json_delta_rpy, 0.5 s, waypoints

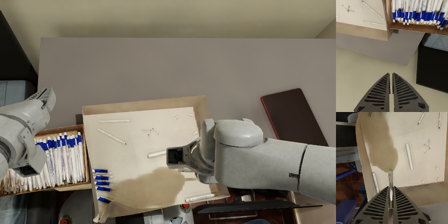R 475 -195 119, 0 -13 -99, 99 -13 2, 8. L 688 176 230, 74 -20 -64, -2 95 -32, 8. Camera 372 27 881, 34 -19 -92, -14 -98 15

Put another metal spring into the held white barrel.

{"right": {"position": {"x": 15.0, "y": 12.5, "z": 57.3}, "rotation": {"roll": 11.2, "pitch": -1.3, "yaw": -9.1}, "grip": 0.04}, "left": {"position": {"x": -6.8, "y": -0.5, "z": 6.3}, "rotation": {"roll": -25.2, "pitch": 17.0, "yaw": 10.0}}}
